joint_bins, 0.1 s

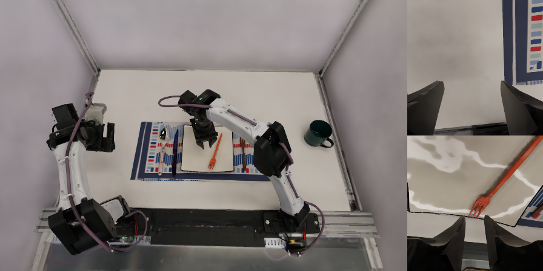R joints 48 126 116 -77 4 33, 270 8 100, 11 0 -99, 26 -96 3, 24. L joints 24 63 56 -48 15 26, 236 381 154, 54 -7 -84, -12 -99 1, 70. Camera -168 5 942, 49 1 -87, 2 -100 0

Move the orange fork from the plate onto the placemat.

124 127 126 126 125 120 71 128 128 128 128 128 128 209
